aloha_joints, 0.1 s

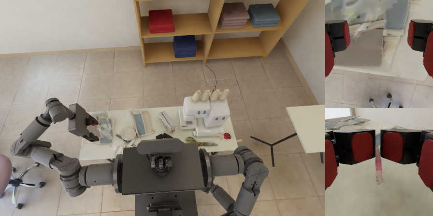R joints 46 -102 63 91 -73 28 -146, 271 45 60, 65 74 -18, 75 -66 0, 2. L joints -141 -29 133 -123 -84 104 28, 340 467 112, 2 -10 -99, -100 -10 -1, 106. Camera -104 -7 1280, 46 -2 -89, -7 -100 -2
[-2.465, -0.502, 2.317, -2.150, -1.463, 1.821, 0.480, 1.00, 0.811, -1.775, 1.097, 1.594, -1.279, 0.481, -2.542, 0.02]

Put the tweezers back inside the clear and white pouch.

[-2.465, -0.502, 2.317, -2.150, -1.463, 1.821, 0.480, 1.00, 0.817, -1.778, 1.109, 1.582, -1.261, 0.507, -2.552, 0.00]
